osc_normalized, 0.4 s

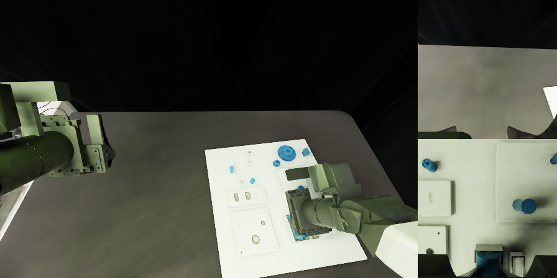R 201 -233 37, 26 3 -96, 8 -100 -1, 30. L 333 245 234, 74 -1 -67, -1 -100 0, 72. Camera 142 13 564, 56 -3 -83, -5 -100 0

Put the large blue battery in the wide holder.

[0.008, 0.005, 0.039, 0.009, -0.004, -0.002, -0.21, 0.000, 0.000, 0.000, 0.000, 0.000, 0.000, -0.95]
